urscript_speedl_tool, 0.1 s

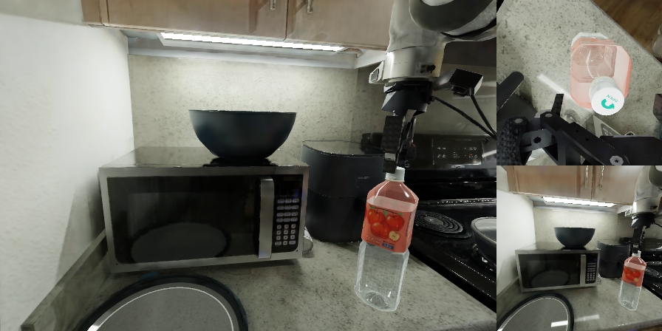R 295 103 469, 0 100 0, -67 0 -75, 88. Camera 402, 1 21 98, 100 -3 0

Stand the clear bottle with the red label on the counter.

speedl(in_tool([0.004, 0.005, -0.180, 0.00, 0.00, 0.00]), a=5)
rq_move(0)
